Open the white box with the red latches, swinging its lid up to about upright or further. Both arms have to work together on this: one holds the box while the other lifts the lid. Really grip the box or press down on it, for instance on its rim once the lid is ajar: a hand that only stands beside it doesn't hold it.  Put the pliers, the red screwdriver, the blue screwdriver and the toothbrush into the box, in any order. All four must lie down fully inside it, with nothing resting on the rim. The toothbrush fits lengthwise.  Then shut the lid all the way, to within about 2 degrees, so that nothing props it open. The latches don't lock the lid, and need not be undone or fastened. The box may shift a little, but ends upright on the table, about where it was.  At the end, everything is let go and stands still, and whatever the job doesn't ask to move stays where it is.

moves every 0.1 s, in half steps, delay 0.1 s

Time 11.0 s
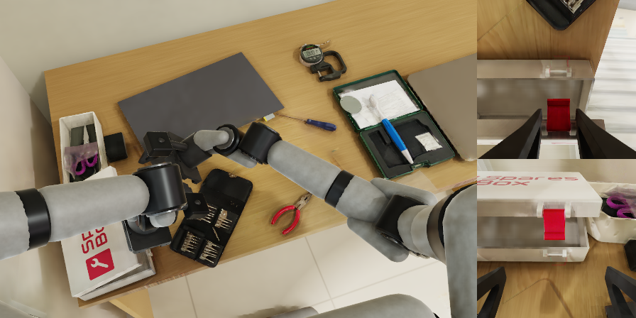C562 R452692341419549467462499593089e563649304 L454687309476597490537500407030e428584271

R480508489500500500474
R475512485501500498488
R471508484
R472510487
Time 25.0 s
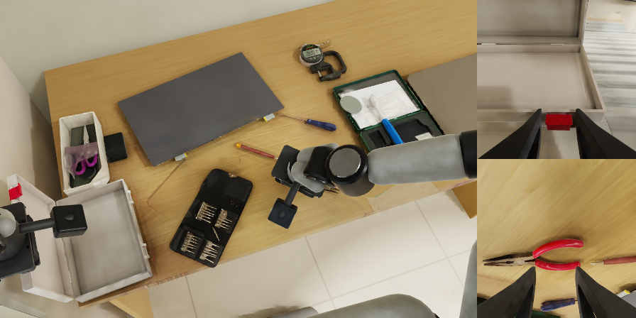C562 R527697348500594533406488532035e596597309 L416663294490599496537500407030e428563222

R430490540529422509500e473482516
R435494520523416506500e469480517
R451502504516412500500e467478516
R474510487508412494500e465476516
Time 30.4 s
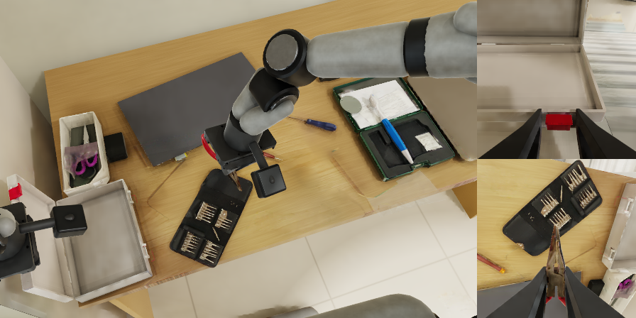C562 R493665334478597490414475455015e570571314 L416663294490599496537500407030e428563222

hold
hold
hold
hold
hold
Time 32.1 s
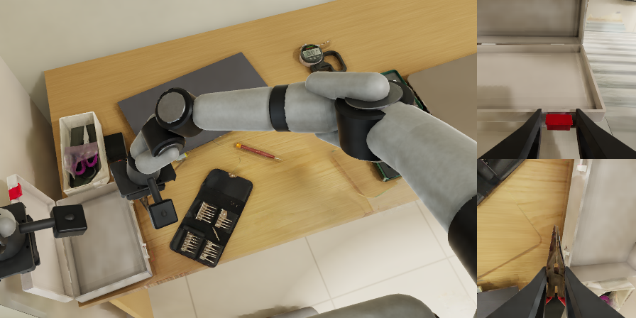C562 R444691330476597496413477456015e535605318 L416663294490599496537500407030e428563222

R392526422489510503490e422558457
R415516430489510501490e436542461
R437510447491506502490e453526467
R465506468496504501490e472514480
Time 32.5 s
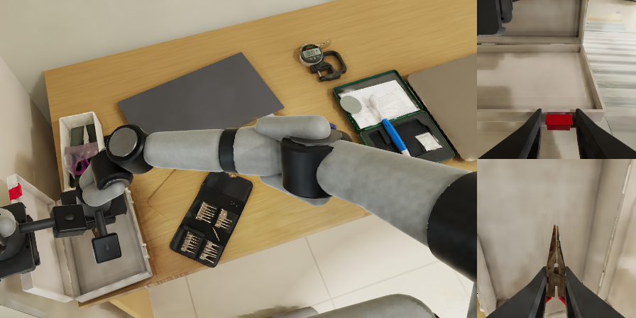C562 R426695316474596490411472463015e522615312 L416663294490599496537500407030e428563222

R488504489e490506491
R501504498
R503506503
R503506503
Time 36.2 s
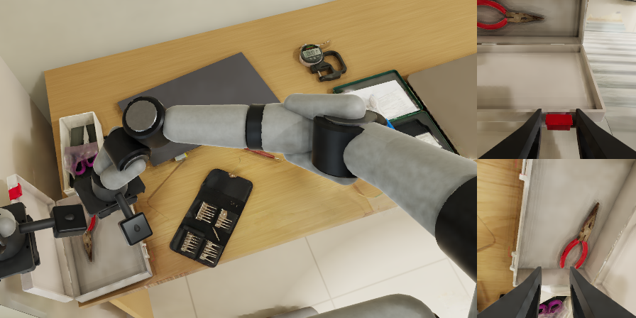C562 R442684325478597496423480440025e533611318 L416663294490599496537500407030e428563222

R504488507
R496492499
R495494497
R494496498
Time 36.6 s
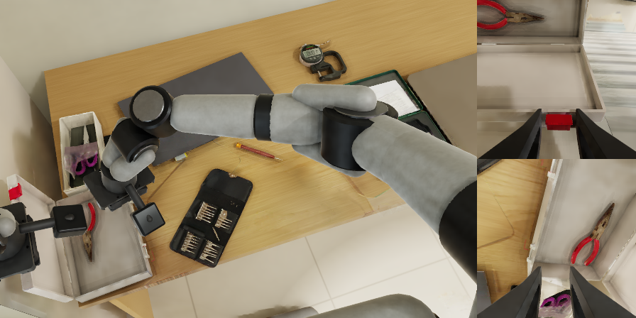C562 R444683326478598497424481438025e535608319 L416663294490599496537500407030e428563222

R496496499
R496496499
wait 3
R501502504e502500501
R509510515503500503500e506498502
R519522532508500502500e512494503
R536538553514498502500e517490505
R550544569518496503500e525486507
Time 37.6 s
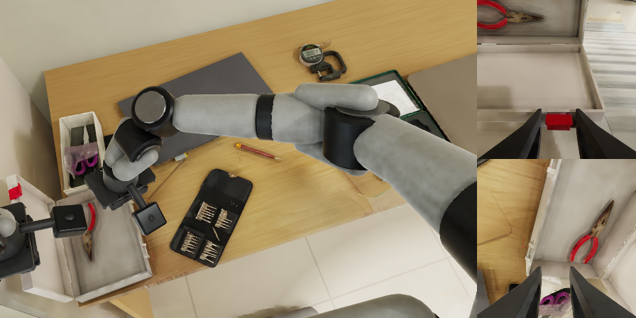C562 R444685329474597499426480436025e537608320 L416663294490599496537500407030e428563222

R566548581522494502500e531484508
R576544588522492502500e535482507
R586540590520486501500e535478507
R598536592520482501500e538476506
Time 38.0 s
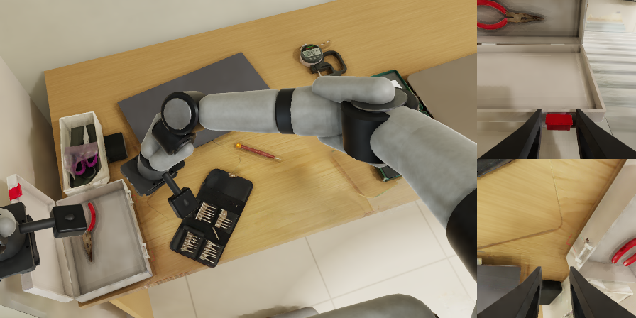C562 R457694344471595510431486429025e543604321 L416663294490599496537500407030e428563222

R608530586519480499500e540474504
R616522578516478496500e541472502
R620514570512476493500e539472502
R623508561509474490500e539474500
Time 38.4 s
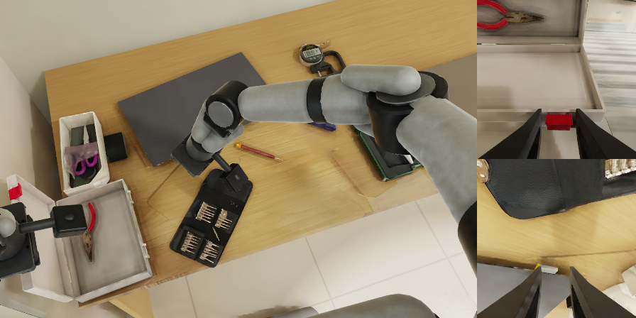C562 R479699358470594514444494417025e550599322 L416663294490599496537500407030e428563222

R622504548505476489500e537474499
R617500536503478488500e533476498
R606496530501480488500e530478497
R589494523499484489500e521482497
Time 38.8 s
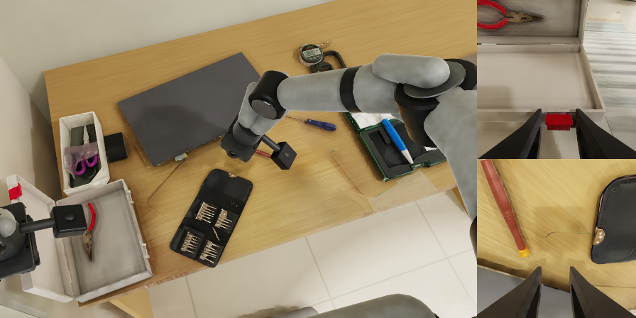C562 R498700364474596511457498410025e556595322 L416663294490599496537500407030e428563222

R570494516499488489500e515488498
R545498510500492494500e511492499
R523498506e504496499
R511502505
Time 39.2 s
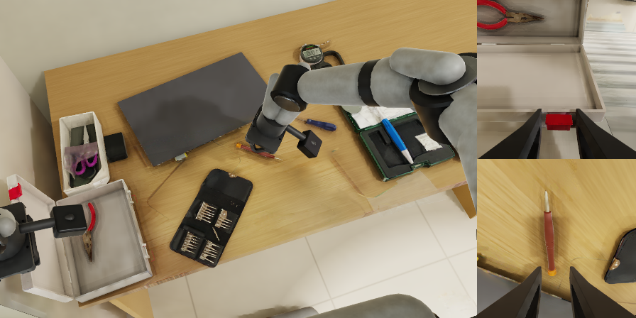C562 R509699366478597508463499407025e559593321 L416663294490599496537500407030e428563222

R507500504
R509500504
R507500504
R507502504
R506502502
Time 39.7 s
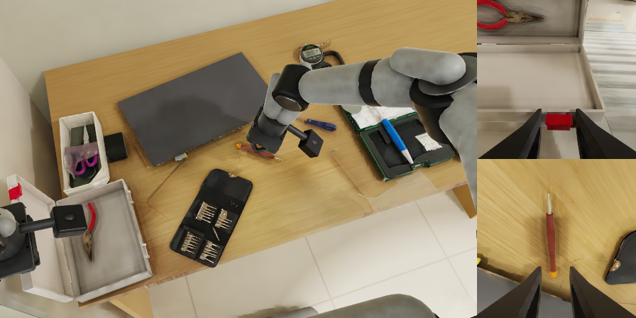C562 R510699367478597508463499407025e559593321 L416663294490599496537500407030e428563222

R504500501
hold
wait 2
R502512501
R499524502500498500500
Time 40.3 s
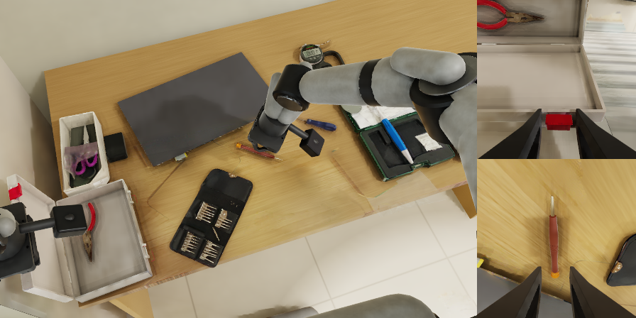C562 R510699368478597508464500407025e559594321 L416663294490599496537500407030e428563222

R499532504
R495530497
R491528494
R494530498
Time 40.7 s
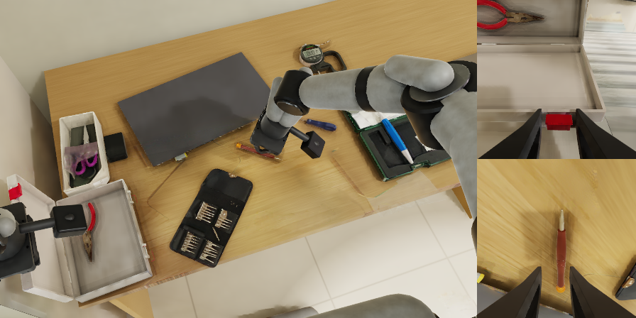C562 R511705369479597509464500407025e558597321 L416663294490599496537500407030e428563222

R496532499
R493522496
R493514496
R500500500500500500500
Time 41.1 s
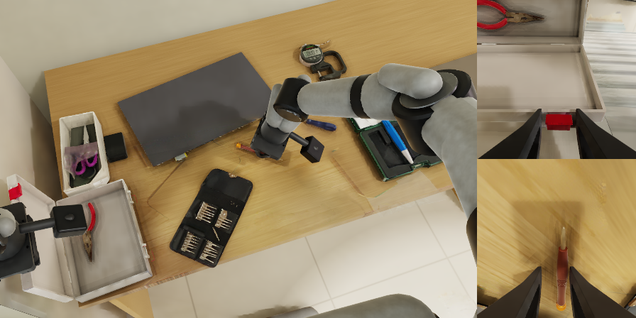C562 R512708369479597509464501407025e557600321 L416663294490599496537500407030e428563222

R500500500
R496494501
R499494502
hold
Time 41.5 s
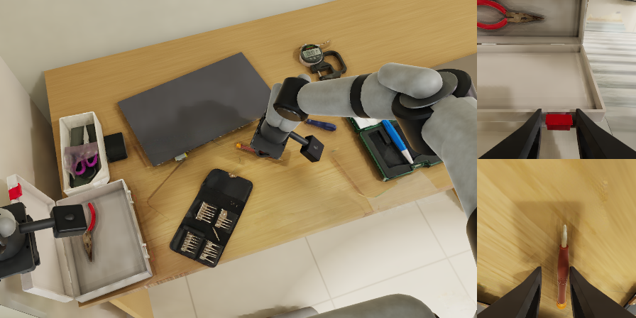C562 R512708369479597509465501406025e557600321 L416663294490599496537500407030e428563222

hold
R497498497
R496502493
R495508486499500502500
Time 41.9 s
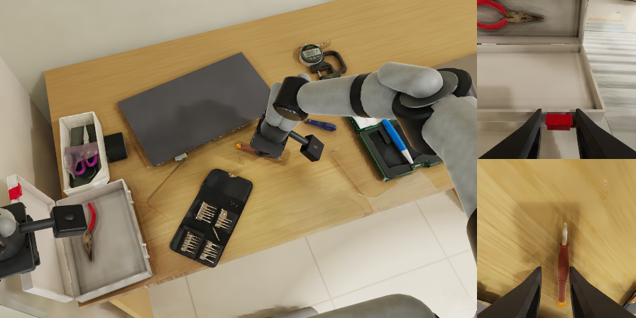C562 R511708368479597508465500406025e557599321 L416663294490599496537500407030e428563222

R496508491499500502475
R502504499500502500475
R503502503500502500490
R502502501500502500492
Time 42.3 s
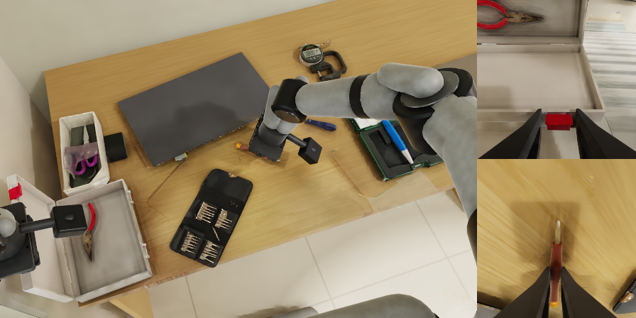C562 R510708367479597507466500406009e557599321 L416663294490599496537500407030e428563222

R502502501500502500492
R502502501500502500492
R505480497
R509456496
R493434488499510502492
R474426481499520504492
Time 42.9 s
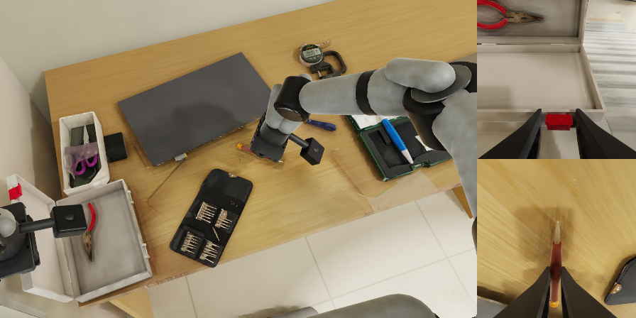C562 R511702365478597507462499407009e560594321 L416663294490599496537500407030e428563222

R451430465497526505492
R442434462494528507492
R438438459494528507492
R442442460495528505492
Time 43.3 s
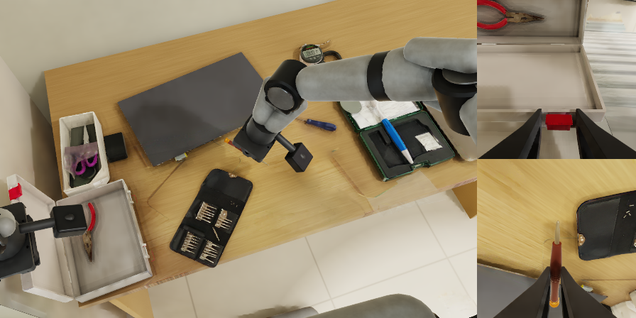C562 R499689356475597507445492417009e563586320 L416663294490599496537500407030e428563222

R456454470497522503492e513482497
R464462478499516504492e511488497
R485480488498508501492
R497494495
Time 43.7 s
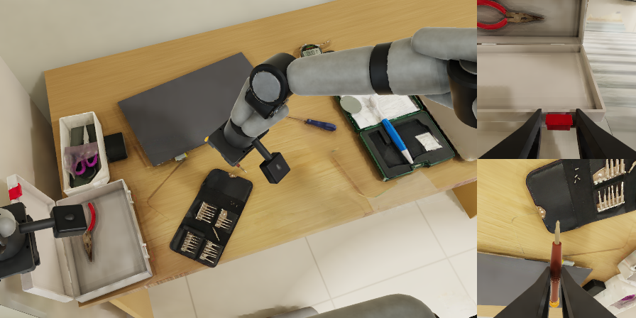C562 R493682351474596508435489424009e565583320 L416663294490599496537500407030e428563222

R499496502
R499496502
R499496502
hold
hold
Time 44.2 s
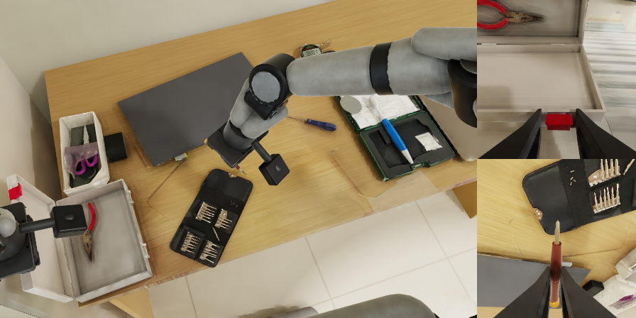C562 R492682350474596508435489425009e564583320 L416663294490599496537500407030e428563222

hold
R486504498501502502492e496506501
R452520486502506507492e482522508
R407538470503510511492e462542513
R363552440500514516492e439564513
R340554415497522518492e425576510
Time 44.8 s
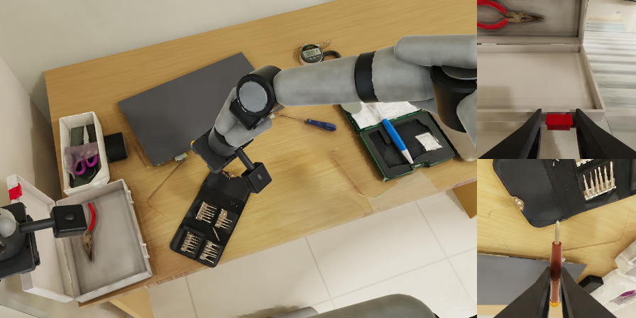C562 R481686348470595513431488429009e560588321 L416663294490599496537500407030e428563222

R336548400495530517492e419582502
R344538385490534514492e416582491
R360526377484536506492e416576482
R385514377481536501492e422566476
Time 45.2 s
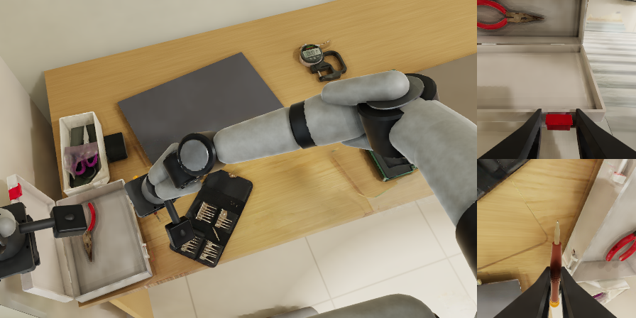C562 R448695327465592517417478450009e543604320 L416663294490599496537500407030e428563222

R407502387482532499492e433552472
R437498407482524497492e450538477
R465498443488516497492e469522484
R487500478494508498492e487510493
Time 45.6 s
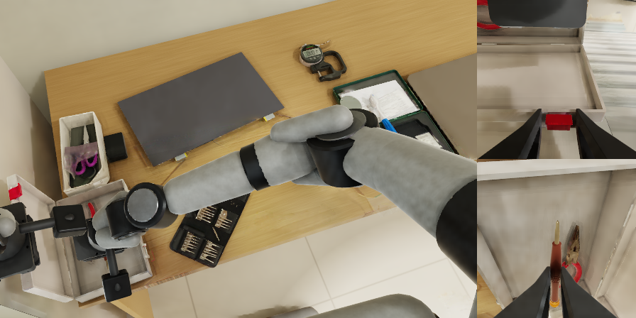C562 R433694308468594512409473467009e532612316 L416663294490599496537500407030e428563222

hold
R501502502
R502502501
hold
R500514500
R498524499
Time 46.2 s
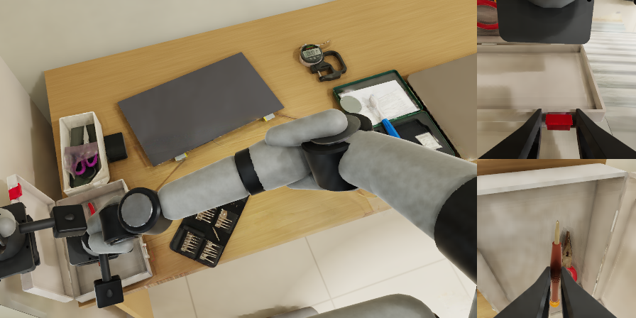C562 R433695308469594512409474469009e531614315 L416663294490599496537500407030e428563222

R495530497
R492522490
R488520489
R489524493
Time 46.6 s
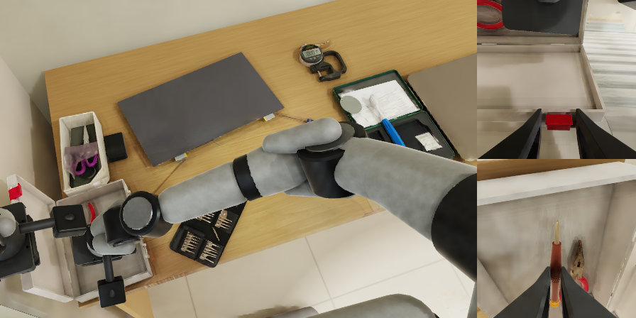C562 R433700309471595512407475471009e530616314 L416663294490599496537500407030e428563222

R491530494
R492520492
R492508492
R492502492501496502514
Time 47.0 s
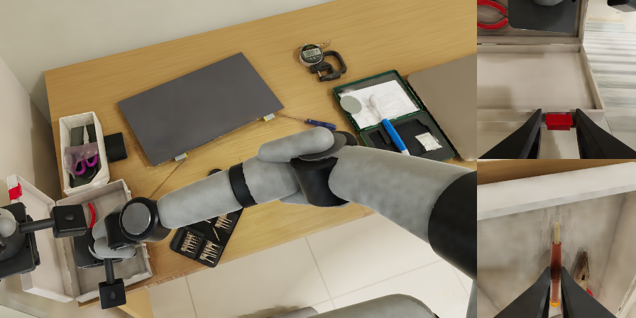C562 R432705309471595512407475472009e528619312 L416663294490599496537500407030e428563222

R496500493501496502511
R497500495501496502508
R497500495
R495500495
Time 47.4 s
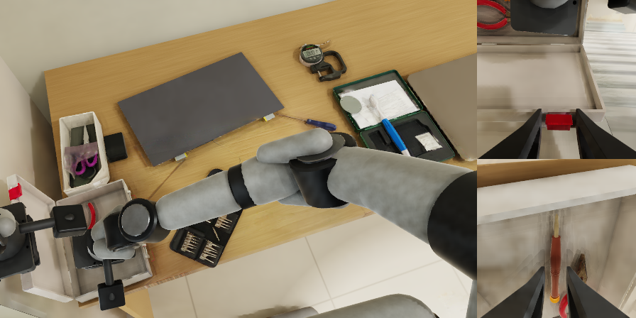C562 R432705308471595512408475471019e528619312 L416663294490599496537500407030e428563222

R497500497
R506478493
R513456491
R530436506501508498516
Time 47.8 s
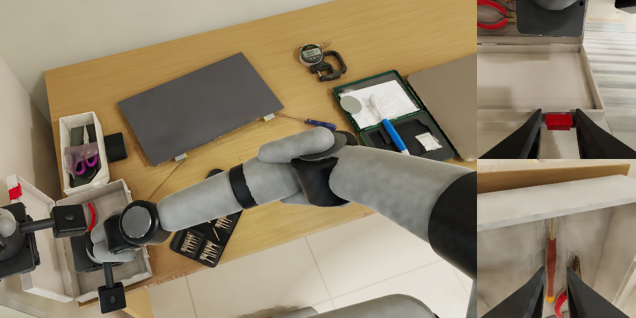C562 R432701305468594511409473468019e530617314 L416663294490599496537500407030e428563222

R547434527501518496516
R558440546499526496508
R563448551498530493500
R554460547498526493500
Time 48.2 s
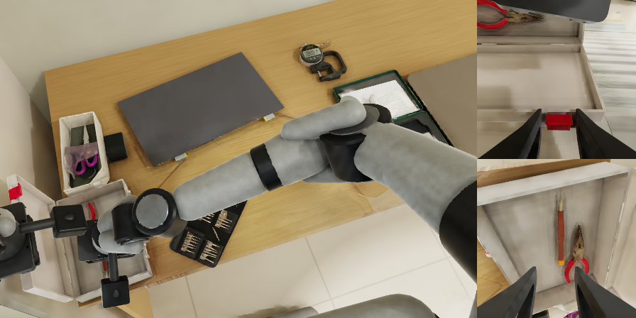C562 R441689310471595515405474481034e538610318 L416663294490599496537500407030e428563222

R543470534499520496500
R524484519499512498500
R510494509499506498500
R505498503
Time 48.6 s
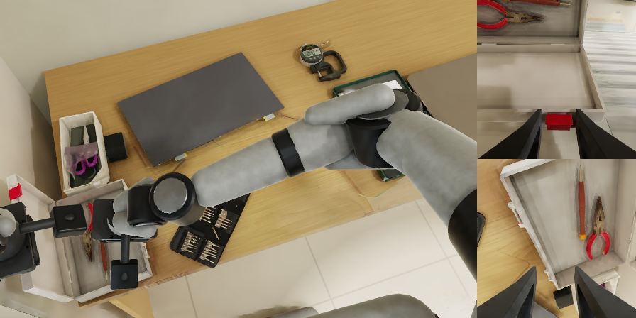C562 R446685314474595517404475489034e544607320 L416663294490599496537500407030e428563222

R503498503
R503498503
R503498503
hold
hold
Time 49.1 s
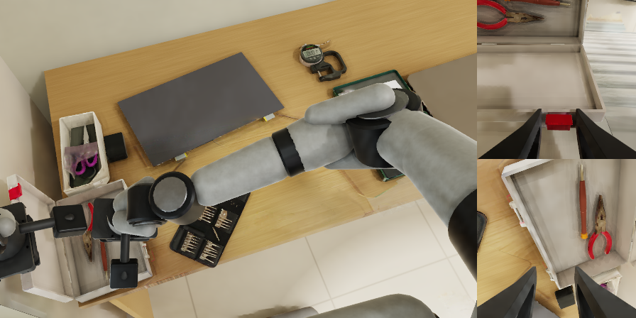C562 R447685315474595516403476490034e544607320 L416663294490599496537500407030e428563222

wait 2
R505502520500510500500e504500501
R526508575499532498500e515504504
R563518648495562495500e533506507
R619534713492594490500e549508509
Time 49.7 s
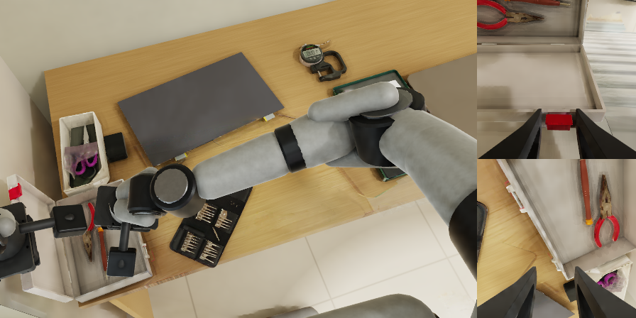C562 R450684328479596520404476511034e547607321 L416663294490599496537500407030e428563222

R683548733489614485500e562512508
R734550720488622484500e569512505
R774548685486628482500e572510502
R678534596491576487500e544508499
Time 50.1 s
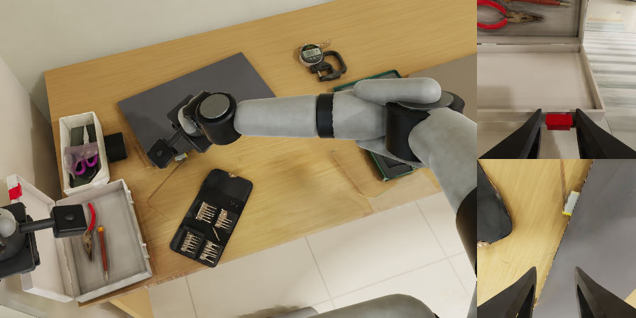C562 R493692374506598518446488584034e558608322 L416663294490599496537500407030e428563222

R680530561490572489500e542506498
R703528544486588492500e546506497
R748522548489600487500e555502496
R722518520491582487500e551500493
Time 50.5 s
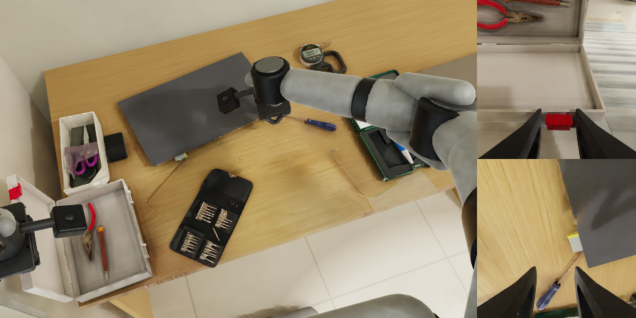C562 R534695387520598503503496600034e567609322 L416663294490599496537500407030e428563222

R620516492491546494500e528502495
R529510491496514499500e504504499
R497504497
R496504499
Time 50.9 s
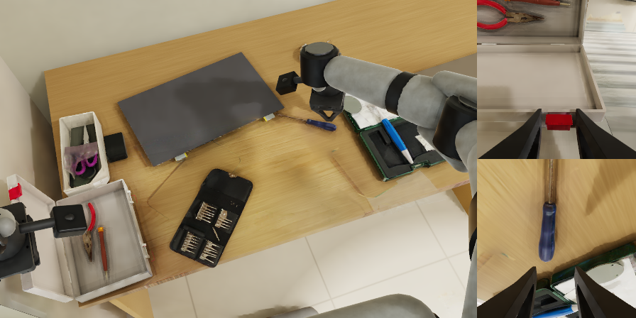C562 R550698386522597494524500597034e572609321 L416663294490599496537500407030e428563222

hold
hold
R495514495500508500500
R492524490500518500500
R492522492500516500500
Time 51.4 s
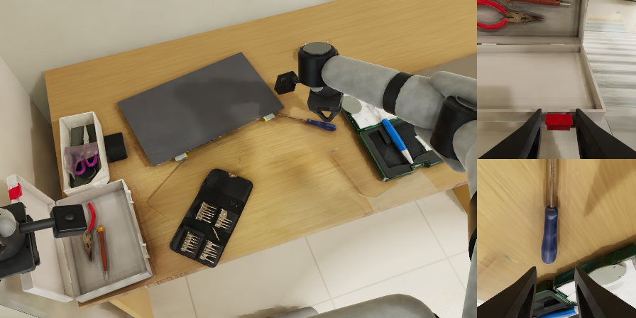C562 R549699385521597493529500596034e571610321 L416663294490599496537500407030e428563222

R498526493498506499500
R500528500
R502532501502502499500
R500534500
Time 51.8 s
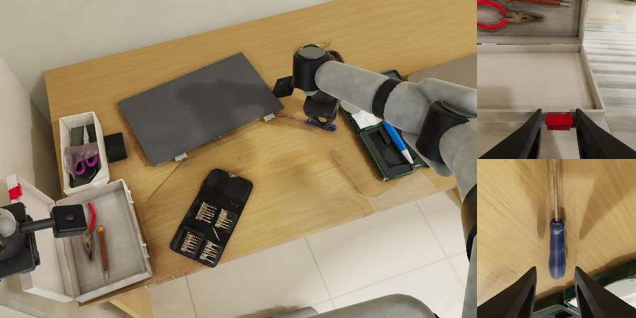C562 R548704384520597491534502594034e568613322 L416663294490599496537500407030e428563222

R501528502
R503520505
R502510507502498499466
R502504507502498499466
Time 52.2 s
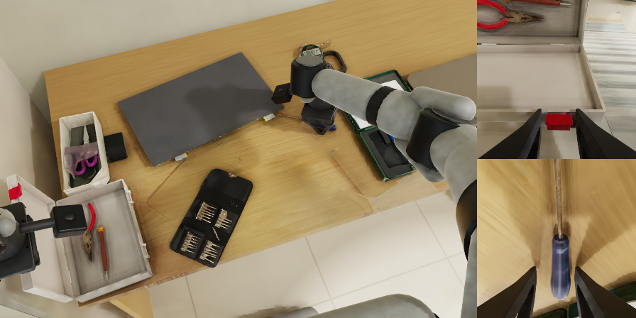C562 R548708383520597491535502594019e567616321 L416663294490599496537500407030e428563222

R502500507502498499481
R503502505502498499483
R503502505502498499483
R503500505502498499483
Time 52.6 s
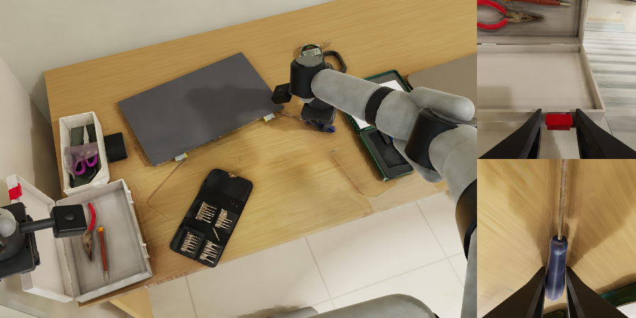C562 R548708384521597491534501594018e567616321 L416663294490599496537500407030e428563222

R508498492
R513496481
R518496472
R521498474
